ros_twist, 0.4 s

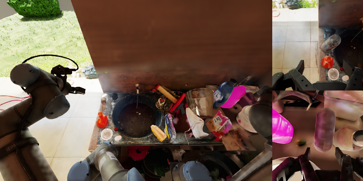R 490 -1025 121, 46 6 -89, 12 -99 -1, 60. L 371 356 420, 48 2 -87, 0 -100 -2, 88. Camera -42 -2 911, 66 1 -75, 0 -100 -1

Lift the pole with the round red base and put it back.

right_twist: {linear: {x: -0.004, y: 0.137, z: 0.185}, angular: {x: 0.13, y: -0.05, z: -0.61}}
right_gripper: {position: 0.046}
left_twist: {linear: {x: 0.000, y: 0.000, z: 0.000}, angular: {x: 0.00, y: 0.00, z: 0.00}}
left_gripper: {position: 0.088}
